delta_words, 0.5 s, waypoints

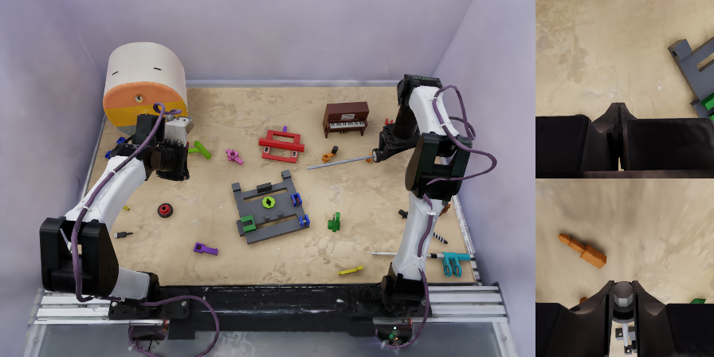R 353 888 580, 9 99 -10, 15 -11 -98, 18. L -221 842 484, 29 83 48, 94 -16 -28, 0. Camera 966, 0 87 49, 100 0 0

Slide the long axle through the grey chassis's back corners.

R left 42 down 44 away 36 tipaway 2 ccw 8 tipleft 5 close 18 L right 139 down 32 away 6 tipaway 24 cw 33 tipright 18 open 35
